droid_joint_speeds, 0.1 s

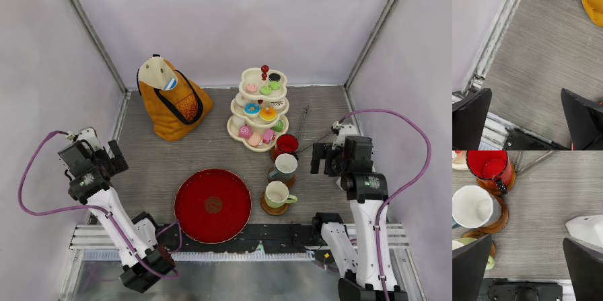R joints -3 39 54 -58 -3 -2, 192 -306 226, 74 1 -67, 1 -100 0, 86. L joints 39 44 60 -57 10 9, 178 418 248, 69 33 -65, 43 -90 -1, 86. Camera -185 -6 963, 50 4 -86, 1 -100 -4

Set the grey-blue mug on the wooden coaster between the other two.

[-1.17, 0.07, 0.13, -0.25, -0.88, -0.76, 0.00, 0.00, 0.00, 0.00, 0.00, 0.00, 0.00, 0.01]
